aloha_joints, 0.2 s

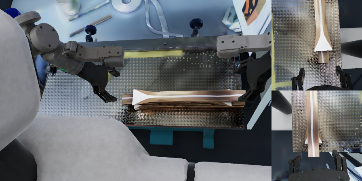R joints -28 89 14 -109 23 10 71, 301 -311 102, -1 42 -91, 100 3 0, 72. L joints -59 46 69 -123 -30 68 -47, 297 30 101, 1 -43 -90, -100 -2 0, 72. Camera -11 -199 726, 41 23 -88, 10 -97 -21
[-1.038, 0.805, 1.213, -2.155, -0.522, 1.187, -0.817, 1.00, -0.483, 1.551, 0.250, -1.896, 0.394, 0.172, 1.239, 1.00]

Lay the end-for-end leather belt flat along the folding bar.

[-1.082, 0.802, 1.269, -2.162, -0.632, 1.187, -0.709, 1.00, -0.479, 1.486, 0.279, -1.893, 0.335, 0.172, 1.291, 1.00]
